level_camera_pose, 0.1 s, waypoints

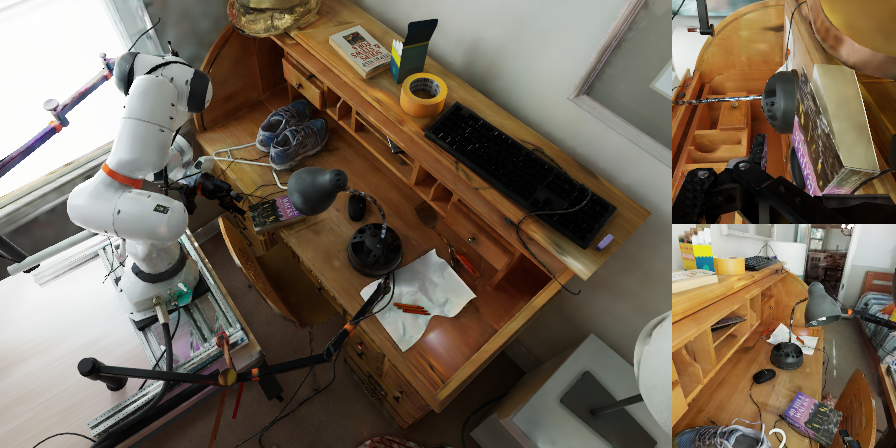R -299 1231 777, 84 9 -53, -8 100 4, 89. Camera 1446, 0 86 50, 100 0 0
R425808444584509447492600504089

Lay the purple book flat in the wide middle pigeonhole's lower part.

R426808444584509447493600505089
